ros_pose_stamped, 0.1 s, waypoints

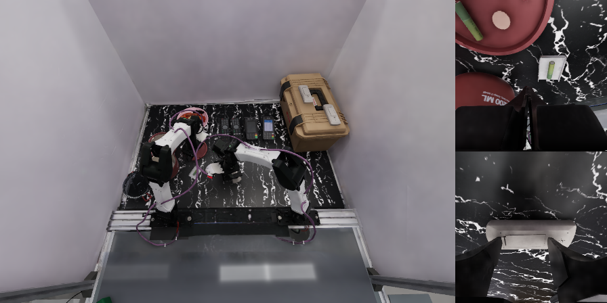R 230 8 36, -8 17 -98, 89 45 1, 65. L 291 228 71, -4 2 -100, -52 -85 0, 0. Camera -179 32 952, 50 0 -86, -1 -100 0
right_pose: {position: {x: 0.2298, y: 0.0084, z: 0.0364}, orientation: {x: -0.523, y: -0.847, z: -0.054, w: 0.078}}
right_gripper: {position: 0.0655}
left_pose: {position: {x: 0.2908, y: 0.2278, z: 0.0707}, orientation: {x: -0.963, y: 0.270, z: 0.019, w: 0.004}}
left_gripper: {position: 0.0000}

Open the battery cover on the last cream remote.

right_pose: {position: {x: 0.2378, y: 0.0083, z: 0.0164}, orientation: {x: -0.530, y: -0.839, z: 0.022, w: 0.120}}
right_gripper: {position: 0.0624}
left_pose: {position: {x: 0.2906, y: 0.2276, z: 0.0709}, orientation: {x: -0.962, y: 0.271, z: 0.019, w: 0.004}}
